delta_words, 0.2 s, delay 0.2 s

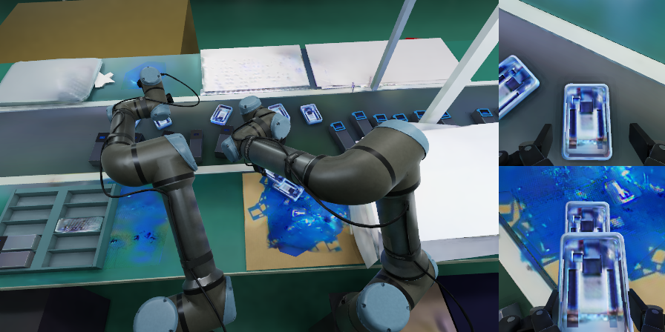R 62 971 653, 26 94 -23, -59 -3 -81, 74. L -454 977 1000, -22 91 36, 86 0 51, 88. Camera 1047, -2 82 57, 100 2 0

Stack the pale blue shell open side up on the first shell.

R right 20 down 8 near 12 tipnear 2 cw 1 tipright 6 close 40 L right 0 tipaway 0
